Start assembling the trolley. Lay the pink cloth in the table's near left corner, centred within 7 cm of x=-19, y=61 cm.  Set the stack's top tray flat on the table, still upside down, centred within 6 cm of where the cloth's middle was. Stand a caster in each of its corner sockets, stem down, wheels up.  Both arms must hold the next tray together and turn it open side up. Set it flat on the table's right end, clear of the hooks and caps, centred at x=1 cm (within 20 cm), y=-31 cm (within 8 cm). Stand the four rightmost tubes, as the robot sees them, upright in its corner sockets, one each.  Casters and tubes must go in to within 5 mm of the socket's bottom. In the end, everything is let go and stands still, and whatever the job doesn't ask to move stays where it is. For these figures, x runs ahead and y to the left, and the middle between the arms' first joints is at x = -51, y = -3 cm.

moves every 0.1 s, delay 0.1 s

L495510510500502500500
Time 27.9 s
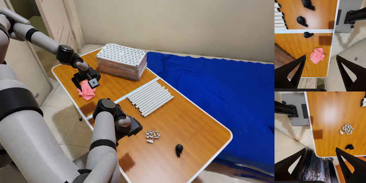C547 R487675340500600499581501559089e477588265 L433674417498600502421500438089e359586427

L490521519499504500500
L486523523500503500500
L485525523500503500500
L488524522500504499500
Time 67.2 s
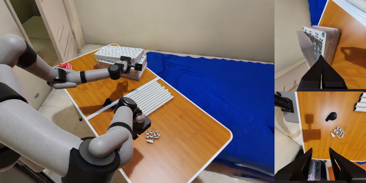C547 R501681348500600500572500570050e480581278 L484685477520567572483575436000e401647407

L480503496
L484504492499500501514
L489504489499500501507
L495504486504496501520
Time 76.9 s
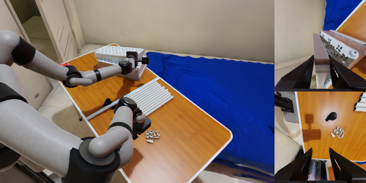C547 R501681348500600500572500570050e480581278 L495678492520546586498588453040e424636397

L499506497
L499506497
L499506498
L499505498
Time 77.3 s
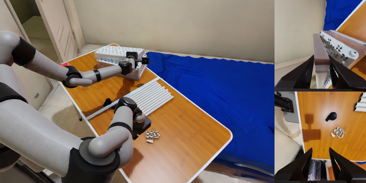C547 R501681348500600500572500570050e480581278 L495679492520546587499589454040e424637397

L499505498
L499505498
L499505498
L499505498
L499504498
L499505498
L499505499
L499504499
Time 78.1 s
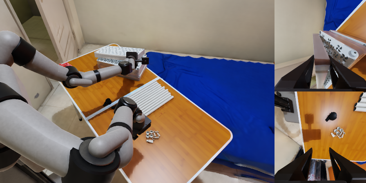C547 R501681348500600500572500570050e480581278 L495679491520546587499589454040e424637397

L499504498
L499504498
L499505499
L499505499
L500504499
L499504499
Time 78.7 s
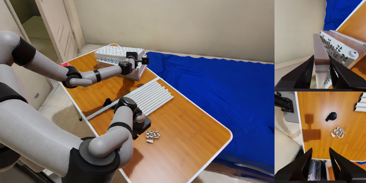C547 R501681348500600500572500570050e480581278 L495679491520545587499589454040e424637397

L499504499
L499504499
L499497498506500499490
L498490496513501498490
L498482496519501497490
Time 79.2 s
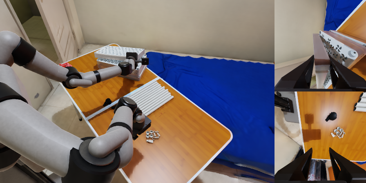C547 R501681348500600500572500570050e480581278 L495679490521543588500590456040e423638396

L499471500522501496490
L500461500523503498490
L502456498522505500463
L502461497519504500466
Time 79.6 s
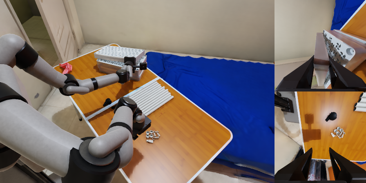C547 R501681348500600500572500570050e480581278 L493679486524526594501596473035e419646393

L498466502515501500466
L500465503514501499466
L504462501514502499490
L504462501514502499490
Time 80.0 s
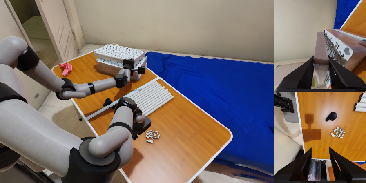C547 R501681348500600500572500570050e480581278 L491680483526520594498598480035e414651391

L503462501514502499490
L503461502514501498490
L504462504513501498490
L506463506511501498490
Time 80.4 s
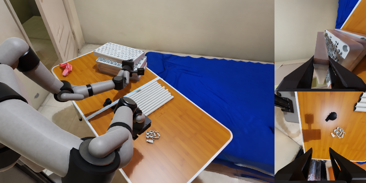C547 R501681348500600500572500570050e480581278 L490679482527516595497599484035e412653390

L507462506511501498490
L507462506511501497490
L507462506511501497490
L506469505508501498490
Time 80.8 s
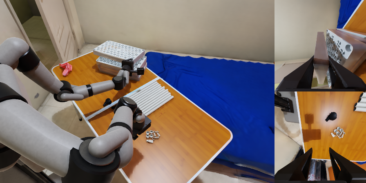C547 R501681348500600500572500570050e480581278 L491676482527512595497599488035e412653390

L504482503504500499490
L501495501
hold
hold
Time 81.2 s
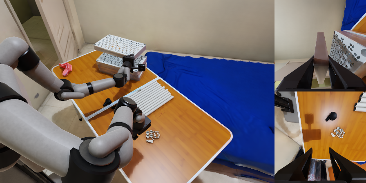C547 R501681348500600500572500570050e480581278 L492670483528507596499600493035e412652391

hold
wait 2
L490500489500502500490
L479501478500503500490
L473505473500504501490
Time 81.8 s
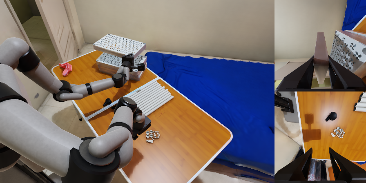C547 R500681348500600500572500570050e480581278 L491666481530504595501600495035e408655390

L468517474498503503490
L469516474498504503490
L472510473499504502490
L474504473499504501490
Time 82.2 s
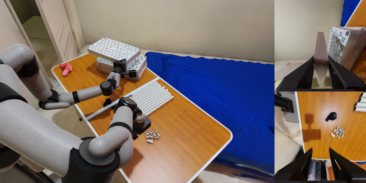C547 R500681348500600500572500570050e480581278 L480670470535506594499600494035e391664386

L473505473499504501490e457507498
L473509472499504502490e457504499
L472510474499504502490
L472507473498504501490
